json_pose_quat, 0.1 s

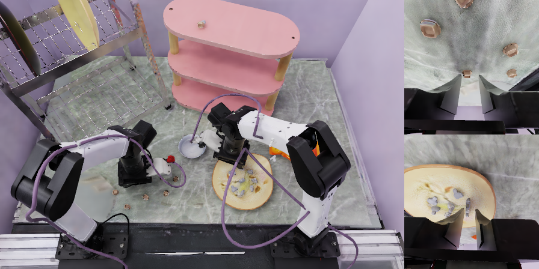R 255 -135 44, 3 2 -100, 95 -30 3, 24. L 207 231 21, -2 1 -100, -99 -10 2, 38. Camera -174 7 947, 51 -2 -86, -1 -100 1
{"right": {"position": [0.255, -0.135, 0.044], "rotation": [0.003, 0.806, 0.592, 0.017], "gripper": 0.024}, "left": {"position": [0.207, 0.231, 0.021], "rotation": [0.003, 0.743, -0.670, -0.013], "gripper": 0.038}}

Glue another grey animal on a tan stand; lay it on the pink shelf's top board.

{"right": {"position": [0.250, -0.139, 0.025], "rotation": [0.002, 0.801, 0.599, -0.001], "gripper": 0.023}, "left": {"position": [0.212, 0.228, 0.019], "rotation": [0.001, 0.742, -0.671, -0.004]}}
